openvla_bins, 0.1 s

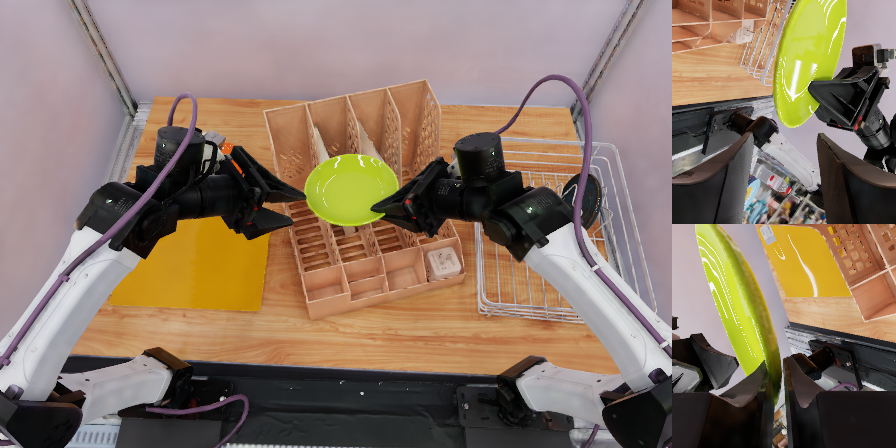R 74 -27 778, -66 -13 74, 44 73 52, 7. L -71 -27 741, 70 -12 70, 43 -71 -55, 43. Camera 953, -2 -52 -85

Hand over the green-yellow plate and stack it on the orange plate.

128 127 128 128 129 128 0 132 130 134 123 130 126 133
